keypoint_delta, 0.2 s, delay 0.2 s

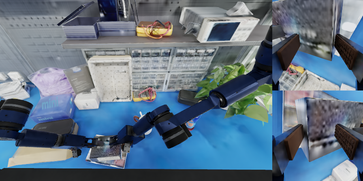R -93 560 208, -50 87 3, -86 -49 -9, 50. L -194 557 214, 49 84 25, -87 49 7, 57. Base. Camera 644, 0 68 73, 100 0 0

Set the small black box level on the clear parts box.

R498499501509505502490493500 L503498498491507500511494498 B500500500
